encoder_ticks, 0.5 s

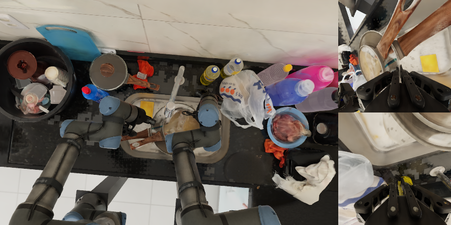R joints -75 -113 -121 -15 76 210, 622 -286 232, 42 -14 -90, 31 95 0, 17. L joints -91 -108 -119 -55 58 -161, 454 -29 235, -16 -52 -84, 26 80 -55, 4. Camera 456 -100 1331, 5 0 -100, 8 -100 0
1198,764,677,1881,2910,4434,17,1014,820,699,1428,2712,221,4

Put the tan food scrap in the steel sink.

1221,788,608,1907,2908,4458,0,1240,938,588,1315,2768,438,0
